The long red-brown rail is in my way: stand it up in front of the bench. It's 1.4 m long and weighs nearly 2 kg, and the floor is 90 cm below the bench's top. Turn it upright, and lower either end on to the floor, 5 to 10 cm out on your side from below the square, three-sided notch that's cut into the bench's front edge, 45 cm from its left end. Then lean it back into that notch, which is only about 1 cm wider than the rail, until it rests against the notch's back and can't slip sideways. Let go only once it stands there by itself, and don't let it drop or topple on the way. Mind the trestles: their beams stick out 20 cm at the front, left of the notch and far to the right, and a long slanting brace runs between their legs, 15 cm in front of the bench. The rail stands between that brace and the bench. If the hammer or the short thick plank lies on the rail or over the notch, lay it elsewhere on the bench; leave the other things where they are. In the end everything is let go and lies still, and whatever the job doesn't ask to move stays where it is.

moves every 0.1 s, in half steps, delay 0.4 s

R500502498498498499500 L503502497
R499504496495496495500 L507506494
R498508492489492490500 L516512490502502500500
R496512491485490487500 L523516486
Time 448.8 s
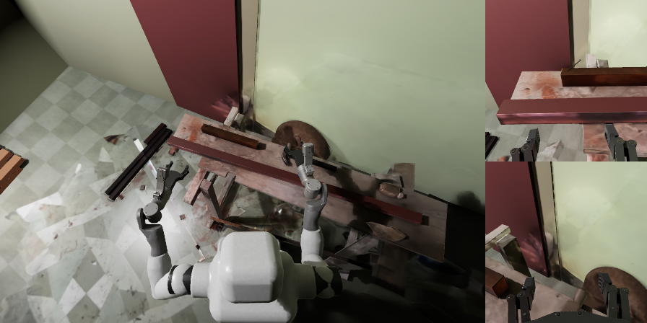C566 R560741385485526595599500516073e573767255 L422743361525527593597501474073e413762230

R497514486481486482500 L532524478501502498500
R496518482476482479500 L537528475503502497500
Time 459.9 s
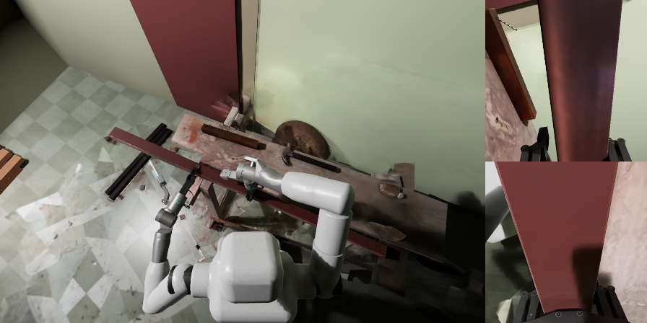C566 R506755327506600498536500593046e560648293 L443739357544501590517402493053e408756219

R446558513506500527490e541574550 L472488505510498526500
R454564507505502530490 L487494499512500526500
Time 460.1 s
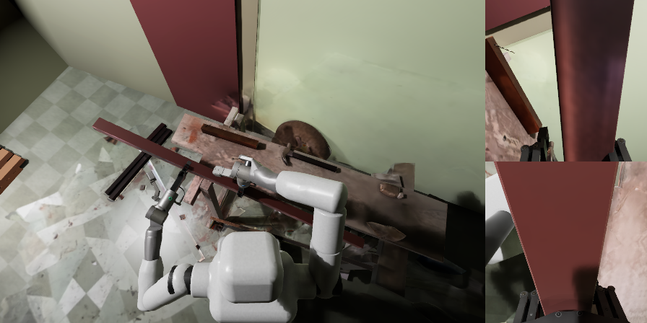C566 R495758331496600503535499594046e557650294 L434735359543501590527404488053e404754221

R455570500505500530490 L495502497510500526500
R465572500506500527490e539582534 L507510494510500526500
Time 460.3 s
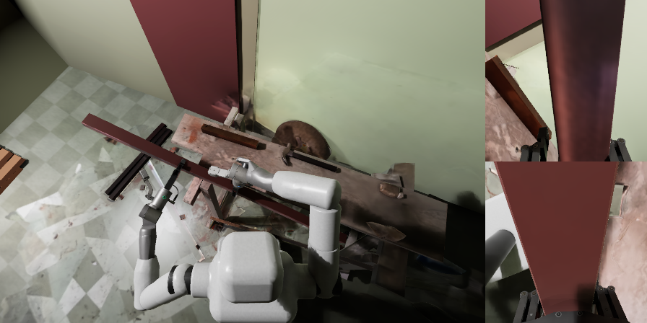C566 R487763334487599508534497594046e556655298 L428733360541501591536408485053e401752222

R476572504508502527490e545592533 L516508490512500526500
R477572497505502530490 L526512488510500524500
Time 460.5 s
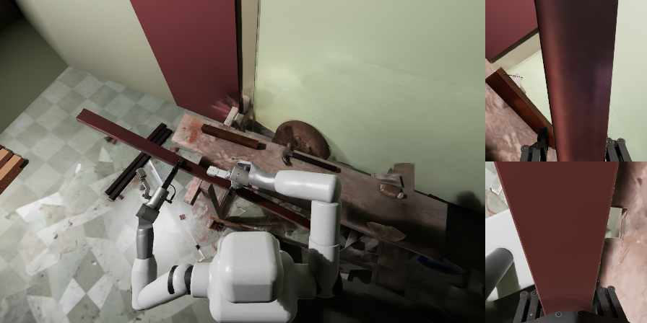C566 R482769337478597511534497594046e560662302 L426731361541501591545413481053e400751223

R473568492505500530490 L532514486510502524500
R481570496506502527490 L539518484510502524500
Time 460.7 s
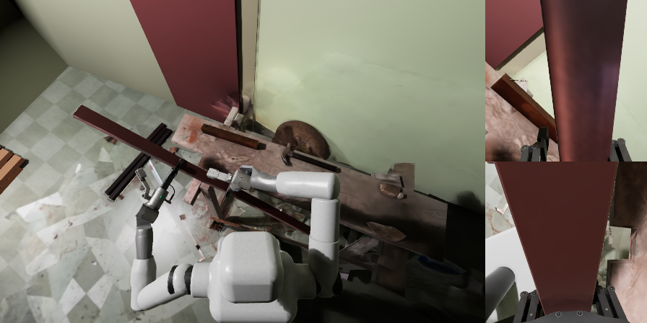C566 R478775337468594515534497594046e562669306 L425732360540502591554419478053e400750222

R485572497506502527490e535598508 L541522484510502524500e512504481
R486572495505502530490e537608501 L549526480510502524500
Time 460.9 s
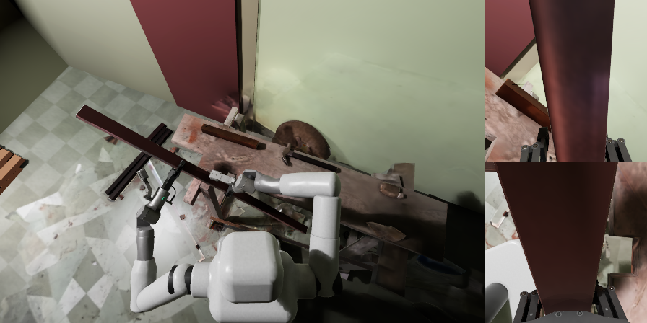C566 R476782339460590519534496594046e566677309 L427733359540502592562426474053e400750220

R485570495505502532490 L551526480509500522500
R484568494505502532490 L558532476508502523500
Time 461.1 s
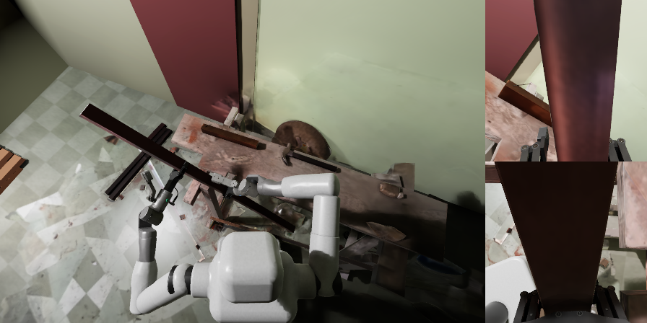C566 R473789339451584522534496594046e569685310 L430734358540502592569434472053e400749219

R489570490507502529490 L562536477508502525500
R494570491505502530490e519606475 L567540478508502525500
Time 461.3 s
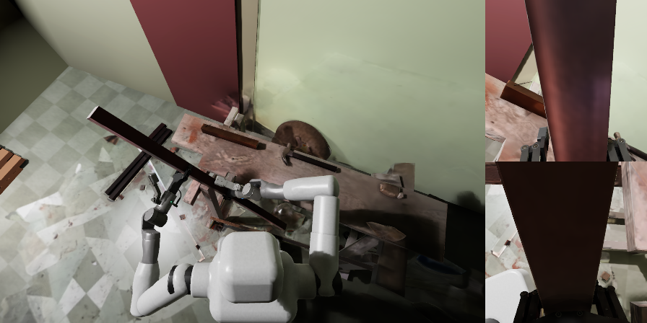C566 R472796340443579525534495594046e572694311 L434736357540502592576442469053e401750217

R494570493505500530490e516612465 L569542477508502523500
R493568496505502530490 L571546477509502522500
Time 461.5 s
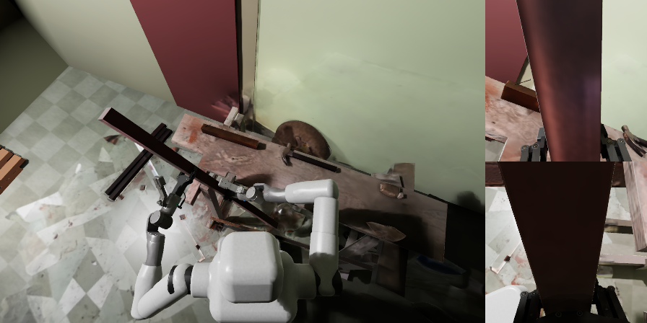C566 R471803341435571528535496593046e574703310 L439739355539503592581451467053e402749215

R489560496505502532490 L573546478509504522500
R486552493507502529490 L569546479505504521500
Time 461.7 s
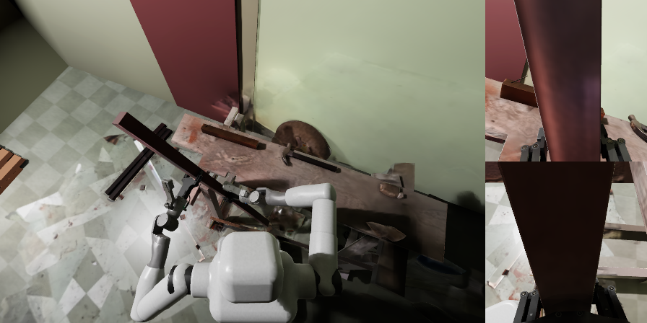C566 R470810341429563530536495593046e575712309 L445743353539504592585461466053e402749213

R487546491506502527490 L566542482507502519500
R485538489504500526490e473580447 L558534484508500517500
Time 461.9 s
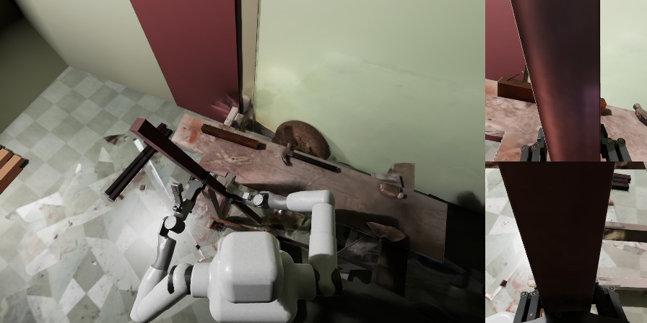C566 R471818342424556532536496593046e576723305 L451747351538504592589471464053e403749212

R483528490504500524490e469574446 L552534486505502513500
R486518491503500520490 L543526490503502512500
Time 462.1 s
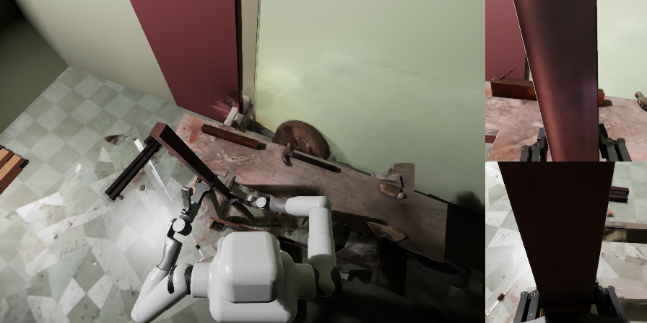C566 R472824343419547534537496593046e574732302 L458752349539505592591480463053e404749212

R483512490502500518490 L533522492502502510500
R484504492501500514490 L523514494501500506500
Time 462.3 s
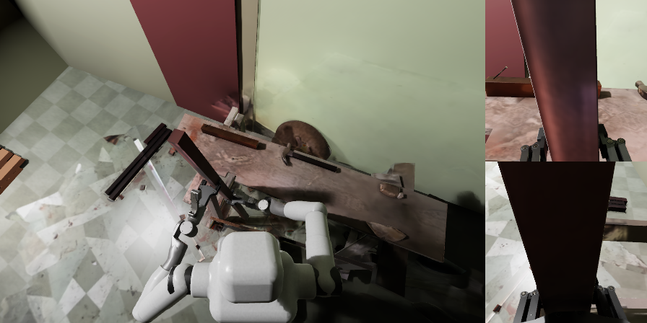C566 R472830343416540535537496593046e571740297 L464756347538505592592489463053e404750213

R483498490501500512490 L516510496501500504500
R483492490500500510490 L510504498500500502460
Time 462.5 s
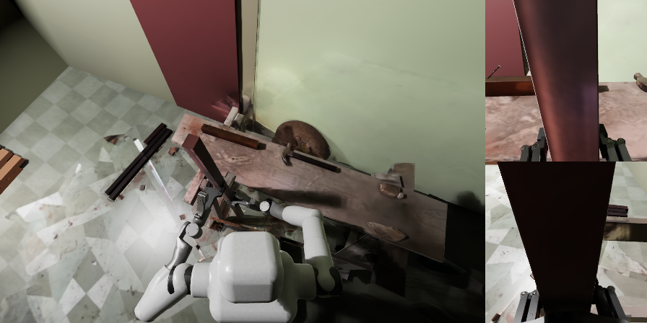C566 R472833343413535536537497593046e569747292 L469760346538505592592494462053e406752213

R481488490500500508490 L506502499502500500460
R479484491500500508490 L508500498502502500460
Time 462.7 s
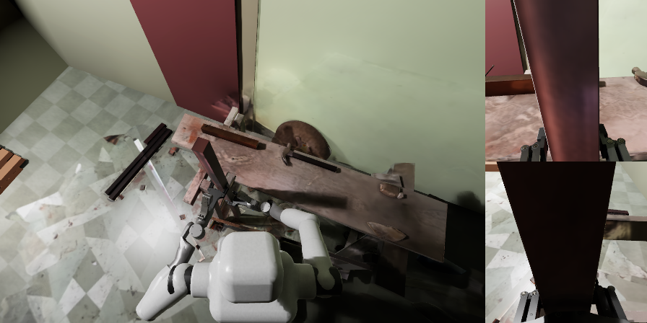C566 R472836343412531536537497593046e565750289 L472762345538506592592498462053e406753214

R479484491500500508490 L504500499500502500460
R481484490500500508490 L504500499500502500460
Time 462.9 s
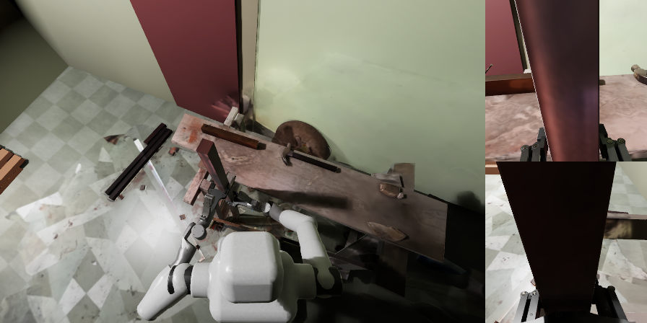C566 R472837343412530536537497593046e563752287 L473763345538506592593499462047e407753214

R481484490500500508490 L504498499
R481486490499498506490
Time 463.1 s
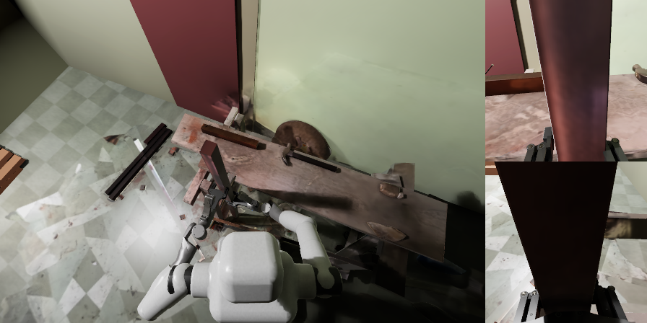C566 R472837343412530536537497593046e563752287 L473763345538506592593499462041e407753214

R486490491
R490492494 L501504498
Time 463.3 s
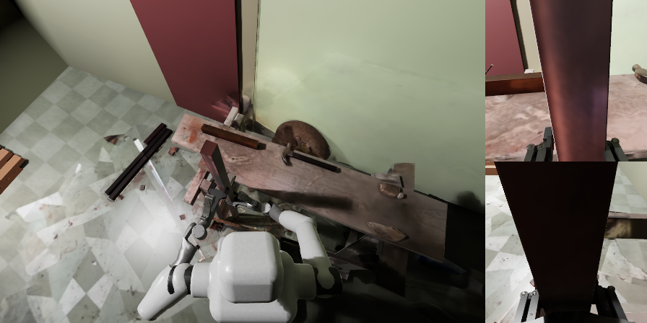C566 R472837343412530537538497593046e563753287 L473763345538506592593500462041e407753214

R493494496 L501506498
R493494496 L501508498
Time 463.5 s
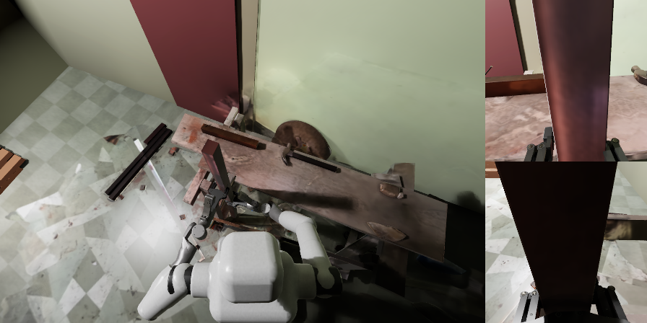C566 R472836343412529537538498592046e563753286 L473762345538505592592500462041e407753214

R495496497 L501508498
R497498497 L501510498
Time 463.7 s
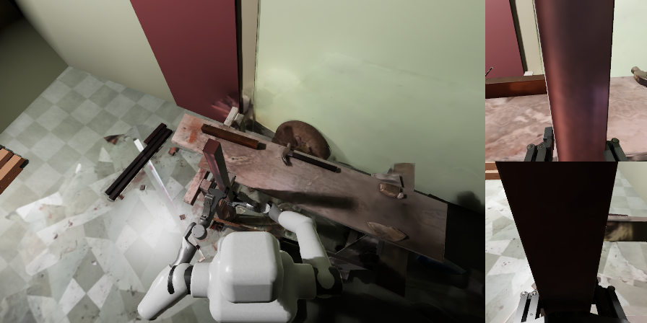C566 R471836343411528537538499592046e563753286 L473762345538505592592500462041e407753214

L501510498
L501510498
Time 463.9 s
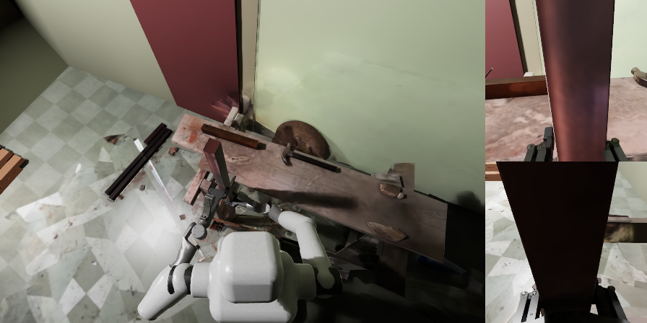C566 R471836343411528537538499592046e562753286 L473761345538504592592500462041e407753214

R498498500500500500514 L501512498
R498498499 L501514498
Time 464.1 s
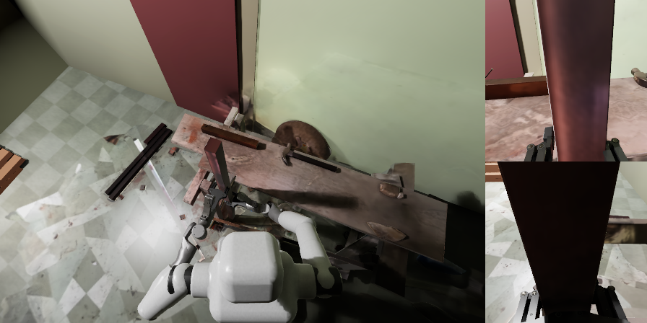C566 R470835342411527537538499593046e562753286 L473761345538504592592500462041e407753214

R501504498 L501520498
R500500500500500500500 L500500500500500500490
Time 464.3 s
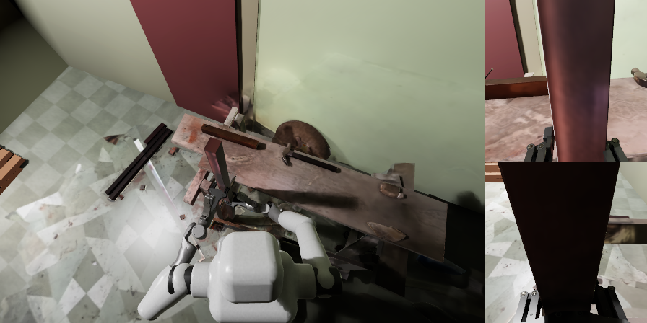C566 R470835342411527537538499593046e562753286 L473761345538504592592500462041e407753214

R500500500500500500500 L500500500500500500490
R502506500 L500496502
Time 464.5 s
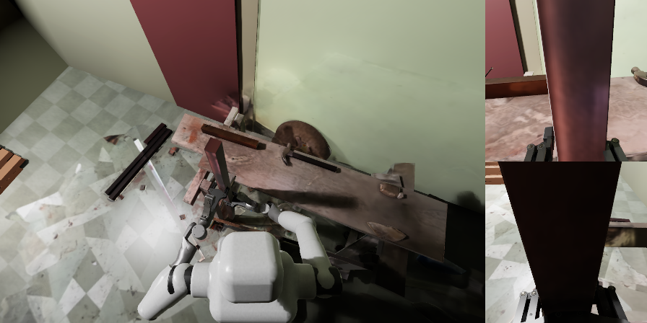C566 R468832342410524536537499593052e562753287 L473765345538508592592499462041e407753214

R506510499 L500494502
R506510499 L500494502
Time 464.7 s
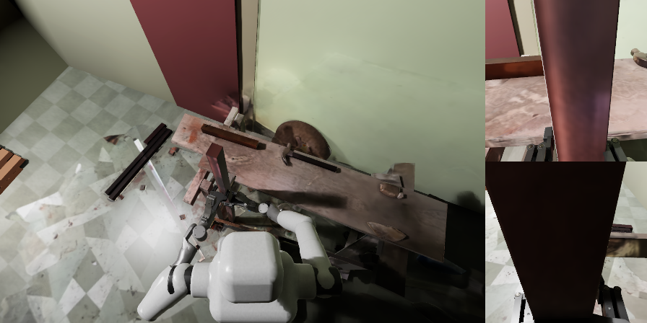C566 R467831342409523536537499593058e562752287 L473771344539512591592499461040e407753214

R506510499 L500492502
R508510498 L500488502
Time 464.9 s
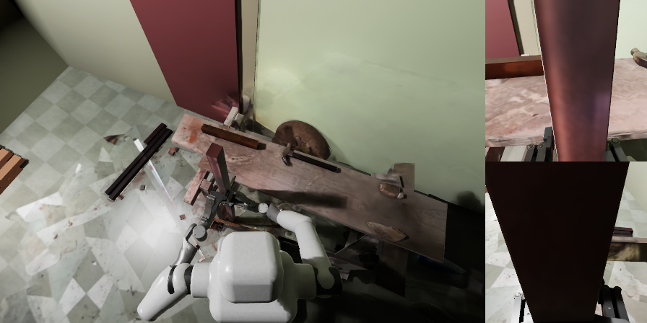C566 R466830342409522536536499593059e562752287 L473771344538512591592499461041e407753214

R508510500 L500482502504500499490
R510508500 L499474502506500499490
R511506502500500498494 L499468502507500496490
R511506502500500498494 L499464502509500496490
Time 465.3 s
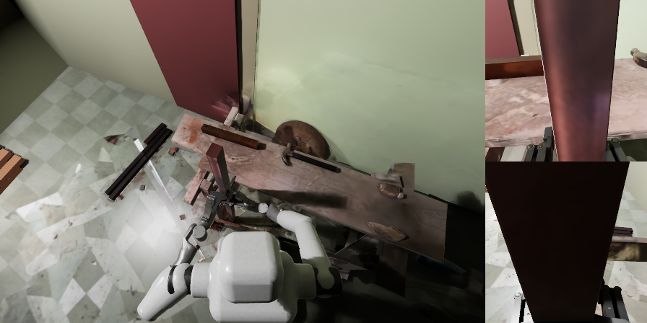C566 R466830342409522536536499593059e562752287 L473771344538512591592499461041e407753214

R509506502 L500460502509500496490
R513506503500502498495 L503456503511500495490
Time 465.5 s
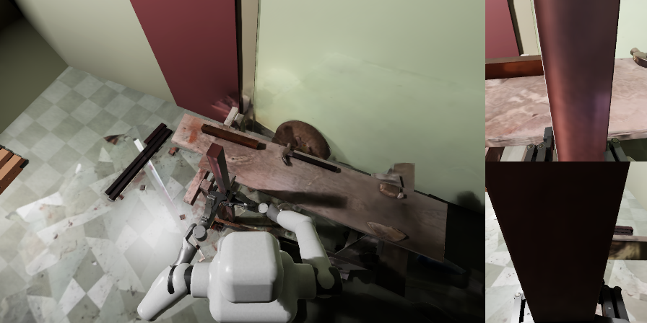C566 R466830342409522536536499593059e562752287 L473771344539513591592499461041e407753213

R515506505500502498495 L503450505511500495490
R516506506 L503450505511500495490
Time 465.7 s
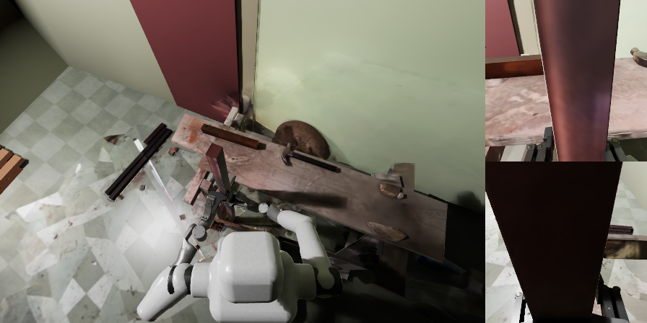C566 R467830342409522535536499593056e562752287 L473771344538513591592499461041e407753213

R516508506 L501450506512500497490
R514506507 L499454506512500497490
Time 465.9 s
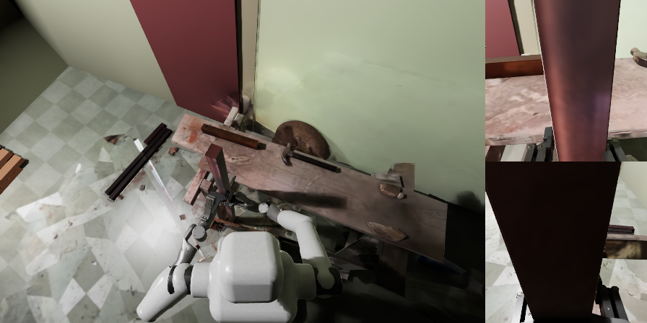C566 R467830342409522535536499593053e562752287 L473771343538513591592499461041e407753213

R514506505 L499458506512500497490
R512506505e510506491 L499458506510498498490
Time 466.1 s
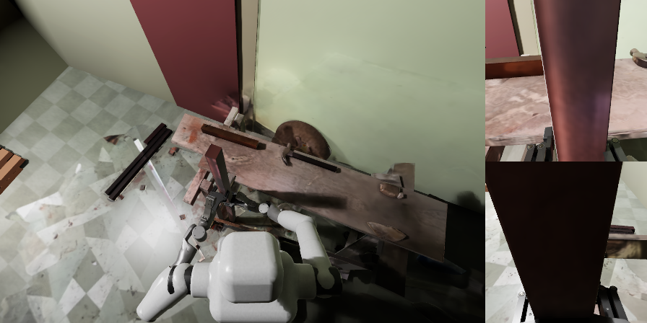C566 R467830342409522535536500593050e563752287 L473770343539512591592499461041e407753213

R512506505e508506492 L498460507510498498490
R512506507 L499460506510500498490
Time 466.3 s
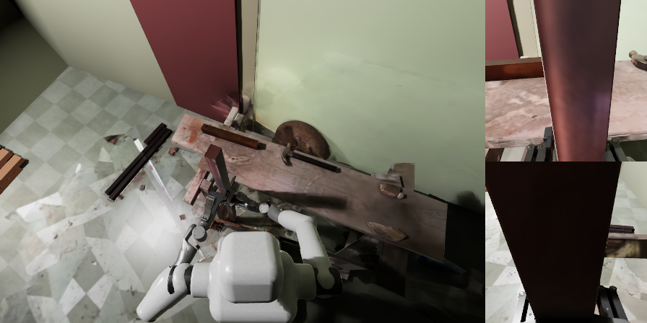C566 R467830342409522535536500593050e563752287 L473769343539512591592499461041e407753213

R512508505 L499468506507500496490
R509508504 L501480504
